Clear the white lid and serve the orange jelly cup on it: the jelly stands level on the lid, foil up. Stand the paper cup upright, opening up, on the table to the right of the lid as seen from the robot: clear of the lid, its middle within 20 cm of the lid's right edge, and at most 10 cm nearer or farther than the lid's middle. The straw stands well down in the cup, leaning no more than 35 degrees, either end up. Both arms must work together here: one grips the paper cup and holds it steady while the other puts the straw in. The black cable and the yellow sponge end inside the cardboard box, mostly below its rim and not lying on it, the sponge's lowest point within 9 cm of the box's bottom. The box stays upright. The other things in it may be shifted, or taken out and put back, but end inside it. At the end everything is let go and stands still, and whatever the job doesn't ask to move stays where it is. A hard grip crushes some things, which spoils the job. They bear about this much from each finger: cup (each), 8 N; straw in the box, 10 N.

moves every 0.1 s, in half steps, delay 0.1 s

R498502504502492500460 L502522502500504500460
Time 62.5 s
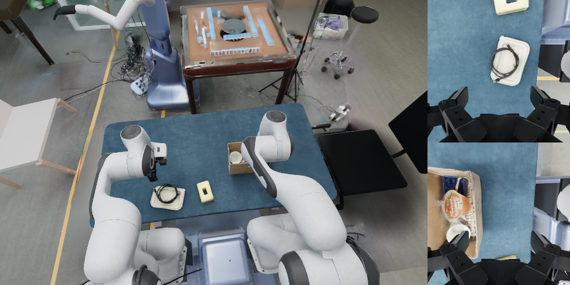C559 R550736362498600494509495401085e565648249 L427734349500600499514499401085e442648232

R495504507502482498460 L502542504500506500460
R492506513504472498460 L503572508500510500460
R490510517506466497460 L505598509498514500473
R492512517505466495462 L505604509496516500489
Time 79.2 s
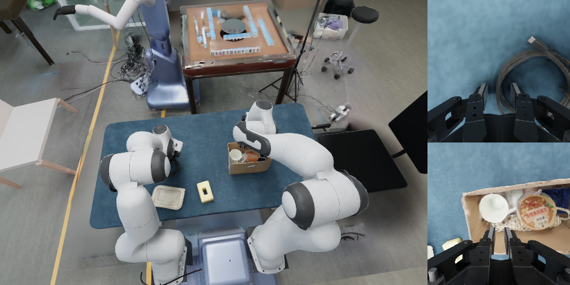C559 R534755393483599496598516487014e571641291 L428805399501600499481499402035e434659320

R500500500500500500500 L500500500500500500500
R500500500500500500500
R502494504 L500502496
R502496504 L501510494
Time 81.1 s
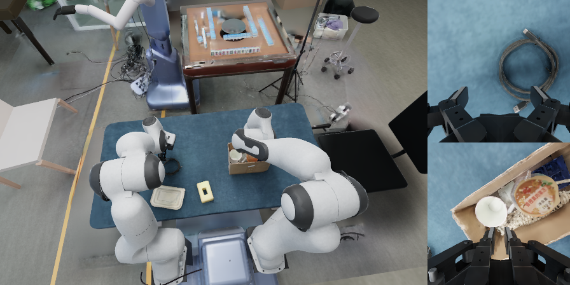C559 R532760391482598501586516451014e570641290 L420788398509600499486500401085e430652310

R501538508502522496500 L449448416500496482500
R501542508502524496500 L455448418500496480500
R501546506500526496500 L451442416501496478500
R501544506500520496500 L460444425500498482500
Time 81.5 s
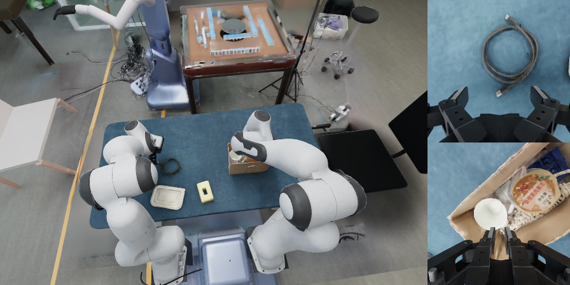C559 R532763391483599503579515440014e568641291 L410785391518598499491501400085e427649305

R501550506502514496500 L455442422500498482500
R501558508502508496500 L455442422500496480500
R501566508502506496500 L451440418501496478500
R503560506 L462446427502496480500
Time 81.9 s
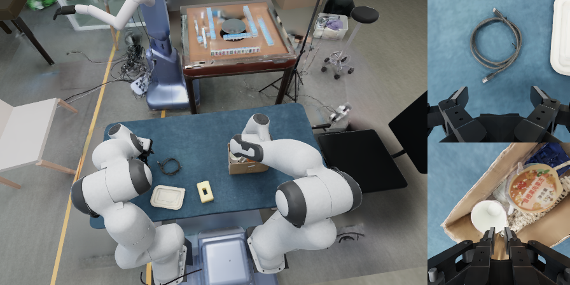C559 R532768390483598504574515435014e566641293 L400782383527596499494501400085e424648301

R503556508 L460444429502496480500
R501552508 L460442431503496478500
R499550508504496496500 L454440428503494476500
R499544508504494496500 L465444442504496480500
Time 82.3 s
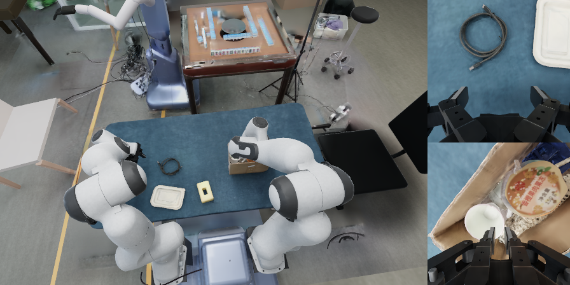C559 R532773390483599503573515433014e562641297 L391779375536593500498500400085e421647297

R499534506504494496500 L460442443505496478500
R499526506502494496500 L460440443505496476500
R501520506504494496500 L455438438505496474500
R501516508504496498500 L462446449504496480500
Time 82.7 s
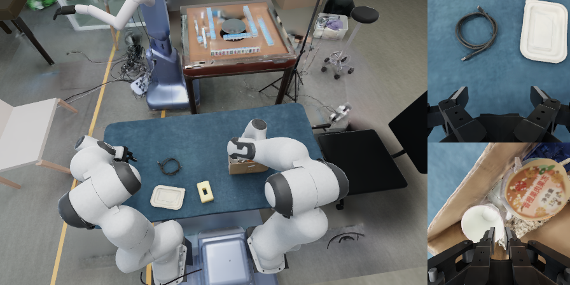C559 R532776390484599503573514433014e560642299 L381774368545589501502500400085e417647295

R501516508504496498500 L458450449505496478500
R501516508504494498500 L458452449503496476500
R501516506502496496500 L452452446503494474500
R502514502 L459462457503496478500
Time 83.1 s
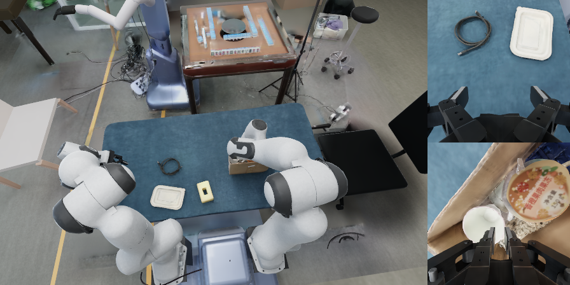C559 R531777391484599504574515435014e560642300 L373769360553584504507500400085e414647293

R502508502 L453462456503496478500
R504502502 L457464457503496478500
R504496502 L456462459503496478500
R502494502 L460462461503496478500
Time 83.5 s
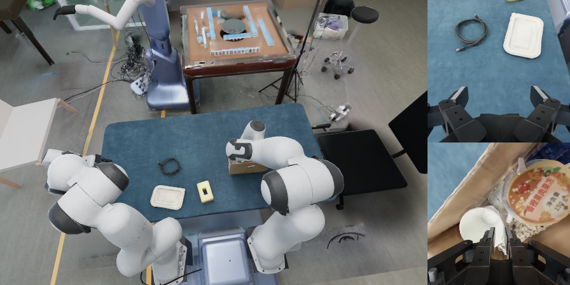C559 R532778391485599504575514435014e558642301 L364766354560579506511499401085e409649294

R500494502 L475466473504498484500
R498494502 L482468478504500486500
R498494502 L488468481504500486500
R498494500 L492468481504500486500
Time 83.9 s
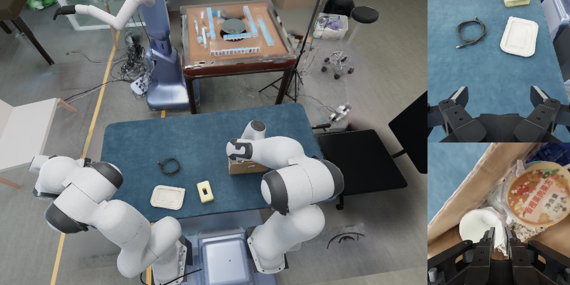C559 R532778391485599505575514435014e558642301 L358765350565576508513499401085e404652295

R498496498 L492468481503500488500
R498496498 L492468481503500490500
R498498496 L496468483505500491500
R498498496 L496468483505502491500
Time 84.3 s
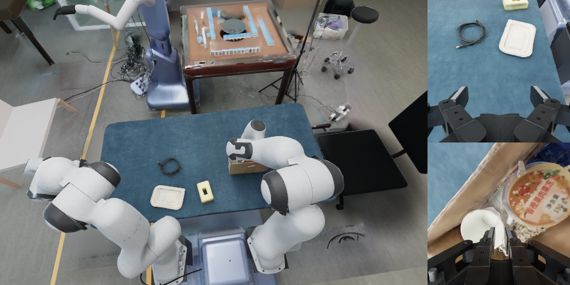C559 R532778392485599505575514435014e558642301 L355764348567574508514498401085e402653296

R498498496 L498468484505502491500
R498498496 L500468484503502490500
R498498496 L503470488503500492500
R500498496 L507472491503502494500
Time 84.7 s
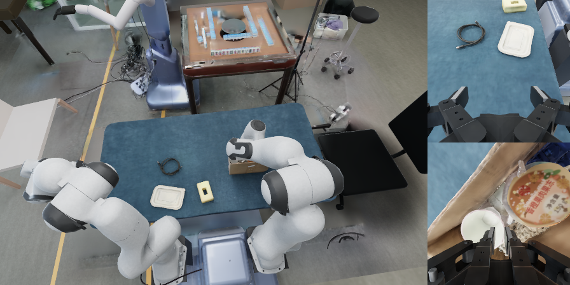C559 R532778392485599505575514435014e558642301 L353763347569572509515498401085e401654296

R500498496 L511472493505502495500
R500498496 L513472493505502495500
L513472493505502495500
L511474493
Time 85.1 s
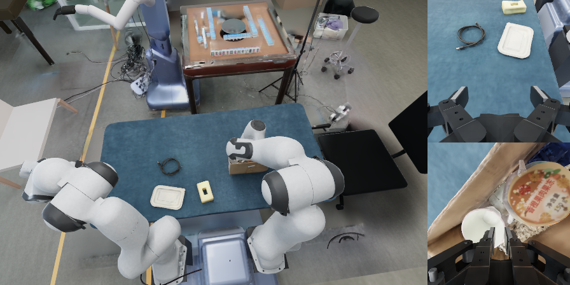C559 R531778391485599505575515435014e559642301 L354762347570571509514499401085e400654296

L509480495
L508486497
L508490499
L508492499
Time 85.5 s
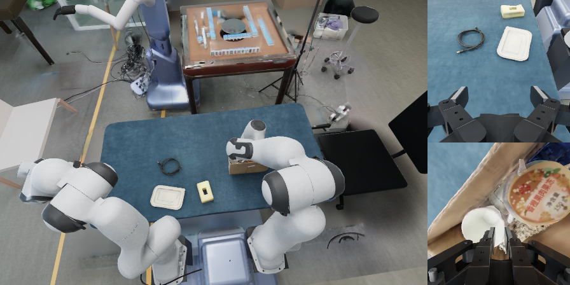C559 R531777391485599504575515435014e559642301 L353760346571570509514499401085e400654296

L508496499
L508500497
L507502495
L505504495
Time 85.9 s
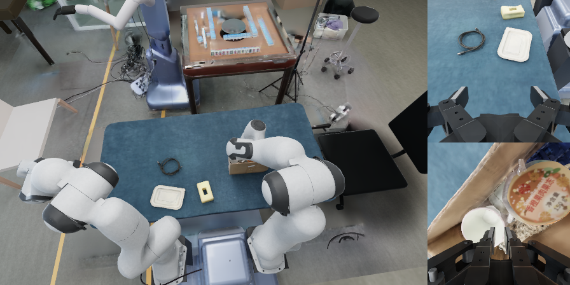C559 R531778391485599504575514435014e559642301 L354759346571570509513500401085e401654296

L502504496
hold
hold
L496502502
